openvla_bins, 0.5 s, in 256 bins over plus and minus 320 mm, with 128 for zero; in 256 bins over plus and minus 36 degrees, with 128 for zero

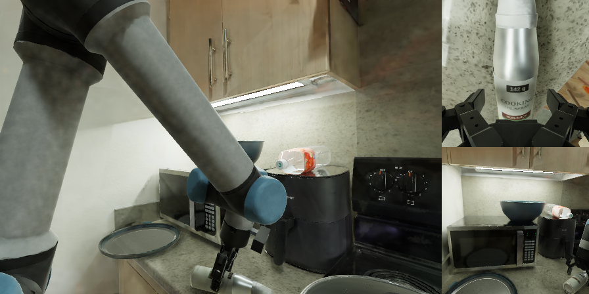R 3 342 562, -27 96 11, -38 1 -93, 81. Camera 381, -2 -100 0

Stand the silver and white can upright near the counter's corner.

132 132 126 141 128 161 230
